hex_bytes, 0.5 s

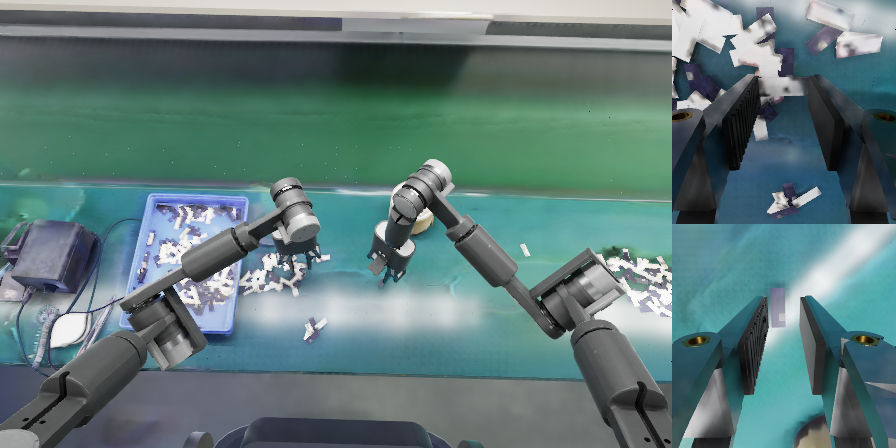R 115 1142 454, -4 100 1, -71 -4 70, 20. L -74 1148 478, 2 100 0, 98 -2 18, 31. Camera 1193, 1 89 45, 100 -1 0

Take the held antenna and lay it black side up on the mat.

88E8B470755AAE3A1CB6E7B68A86EE494750885FFF
